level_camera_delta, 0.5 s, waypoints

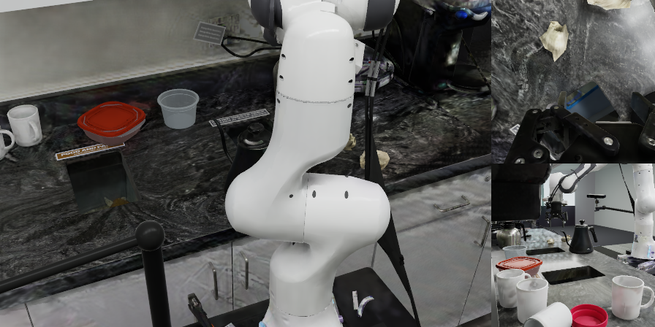R 175 731 1259, 1 100 0, -22 0 -97, 88. Camera 864, 0 58 82, 100 0 0

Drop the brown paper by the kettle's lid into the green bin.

R555537540499496501500
